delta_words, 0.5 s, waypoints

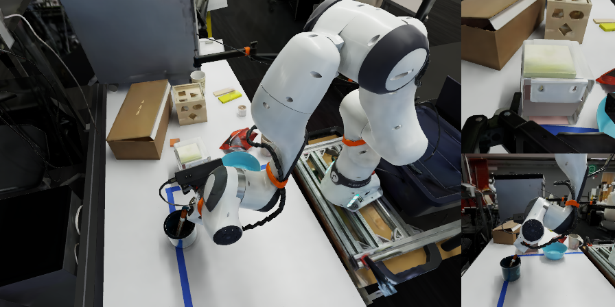R -113 695 515, -31 41 86, 93 -3 35, 89. Camera 871, 0 76 64, 100 0 0

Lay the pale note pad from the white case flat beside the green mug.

R left 42 down 22 away 86 ccw 1 tipleft 1
